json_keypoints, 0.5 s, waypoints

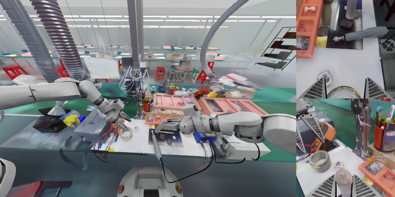R 371 -81 223, 46 68 -58, 76 -63 -14, 24. L 402 159 156, -1 -53 -85, -100 2 0, 64. Base. Camera 52 25 655, 80 -1 -61, 0 -100 1
{"right": {"points": [315.7, -162.0, 292.3, 353.6, -66.7, 226.1, 387.4, -94.7, 220.1]}, "left": {"points": [403.6, 222.4, 257.7, 360.5, 159.7, 155.9, 444.4, 158.0, 156.0]}, "base": [0.0, 0.0, 0.000]}

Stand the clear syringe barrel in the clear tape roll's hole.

{"right": {"points": [348.3, -93.1, 296.6, 383.5, 0.5, 228.2, 409.8, -19.1, 223.0]}, "left": {"points": [403.7, 222.4, 257.6, 360.1, 159.8, 155.6, 445.2, 158.2, 155.7]}, "base": [-0.3, -0.1, 0.000]}
